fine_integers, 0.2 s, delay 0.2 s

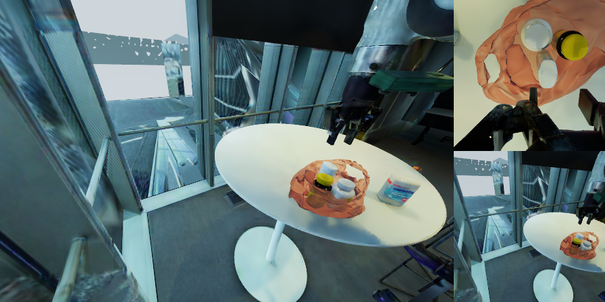R 538 21 205, 1 0 -100, 43 90 1, 50. Camera 381 499 383, 73 -47 -49, -53 -85 2
53798,2129,20487,6962,30505,84,4951

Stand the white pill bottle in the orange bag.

53588,2081,21155,7035,30713,-35,5017
